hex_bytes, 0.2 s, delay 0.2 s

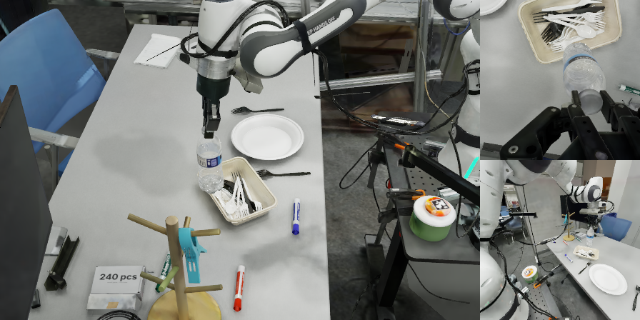R -74 803 984, -12 99 -2, 16 0 -99, 30. Camera 1071, 0 68 74, 100 0 0

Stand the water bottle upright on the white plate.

8F66E57E37FD7FD808FF2
